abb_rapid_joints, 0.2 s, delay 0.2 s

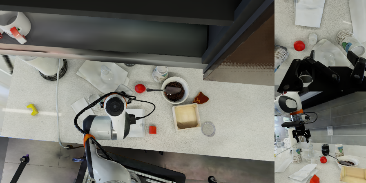R joints 16 -27 8 -154 9 140 -9, 396 176 190, 19 12 -98, -42 91 3, 88. Camera 232 20 1462, 19 5 -98, 27 -96 0
MoveAbsJ [15.7,-26.5,7.7,-153.6,9.2,140.0,-8.7], vmax, fine, tool0;
g_MoveTo 87.7;

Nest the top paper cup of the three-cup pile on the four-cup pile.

MoveAbsJ [23.4,-25.6,10.8,-160.1,13.8,157.8,-10.4], vmax, fine, tool0;
